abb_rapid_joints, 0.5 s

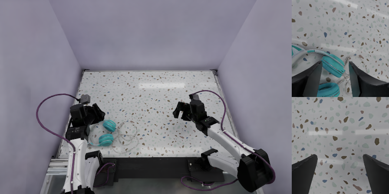R joints 22 61 33 -11 3 27, 282 -185 120, 73 23 -64, 2 -95 -32, 87. L joints 11 42 37 -32 15 -12, 249 303 180, 81 -10 -58, 11 -94 31, 48. Camera -152 42 965, 55 -1 -83, -1 -100 0
T_ROB_R: MoveAbsJ [21.9,61.0,32.9,-11.5,3.5,27.0], vmax, fine, tool0;
T_ROB_R: g_MoveTo 86.8;
T_ROB_L: MoveAbsJ [11.3,41.6,37.0,-31.8,14.8,-11.6], vmax, fine, tool0;
T_ROB_L: g_MoveTo 48.5;

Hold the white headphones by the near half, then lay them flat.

T_ROB_L: MoveAbsJ [34.6,54.6,43.0,-46.7,29.0,21.1], vmax, fine, tool0;
T_ROB_L: g_MoveTo 48.4;
